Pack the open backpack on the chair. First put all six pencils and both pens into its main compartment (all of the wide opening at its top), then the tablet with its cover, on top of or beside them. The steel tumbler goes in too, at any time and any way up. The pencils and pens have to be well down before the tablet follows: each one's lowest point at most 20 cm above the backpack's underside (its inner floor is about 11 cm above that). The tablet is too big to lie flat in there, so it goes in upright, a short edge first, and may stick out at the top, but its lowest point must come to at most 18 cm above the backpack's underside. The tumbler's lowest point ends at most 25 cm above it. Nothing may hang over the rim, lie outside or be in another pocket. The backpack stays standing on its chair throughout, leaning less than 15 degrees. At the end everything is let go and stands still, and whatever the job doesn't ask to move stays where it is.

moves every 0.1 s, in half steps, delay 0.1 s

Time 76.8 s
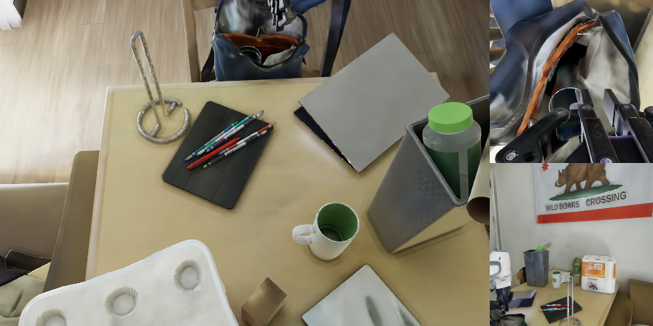C562 R518711464497600500537501407019e517566548

R479480431483478527500
R474496412485482526500
R469508396486484524500
R472516409491488520500
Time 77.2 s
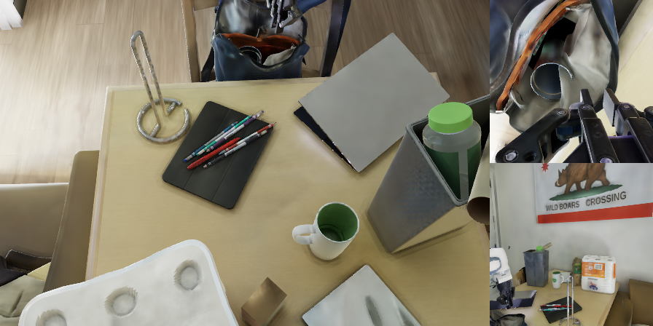C562 R516707457487599490548498412019e517566549

R471528405493490519500
R470536398494492518500
R467538395494492518500
R464542387496490517500
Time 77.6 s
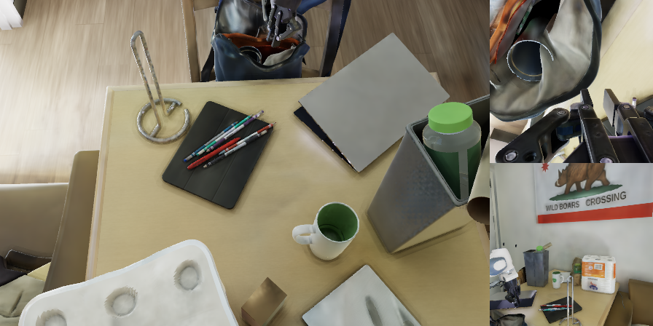C562 R514709447482597485552497414019e520569542

R460546383496488517500
R459548381496488517500
R460552380496488514500
R464552384497488513500
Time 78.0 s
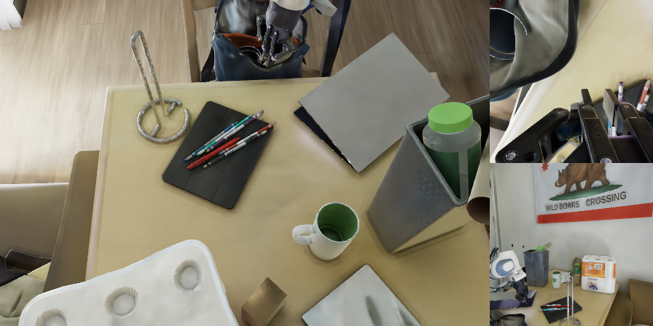C562 R510713434477596482554497416019e525575532

R470550392499490511500
R476546408498490510500
R483546423498490510500
R489546436498490507500
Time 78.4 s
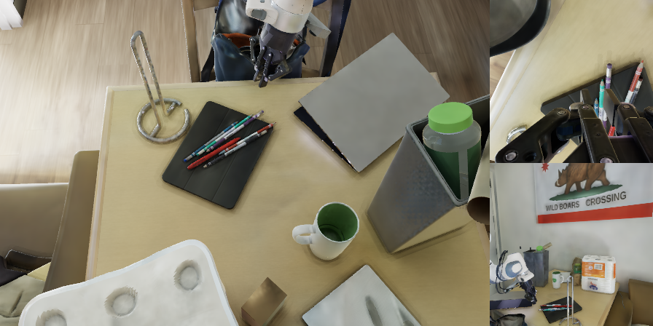C562 R505716423473594480557499418019e527581523

R489544446498490507500
R490542454498490507500
R490538459498490507500
R489534462498492507500
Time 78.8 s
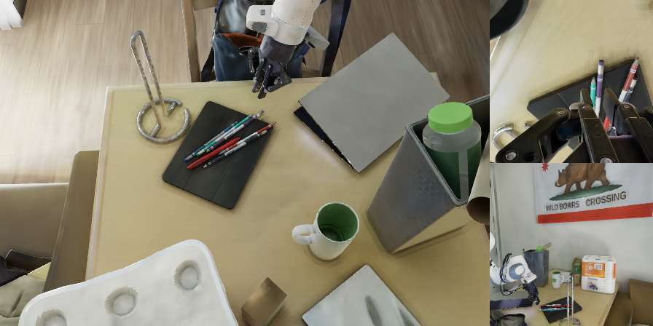C562 R505721417471593477559498420019e529586518

R486532465499492508500
R485530463499492508500
R486528465499490508500
R487524469499492508500
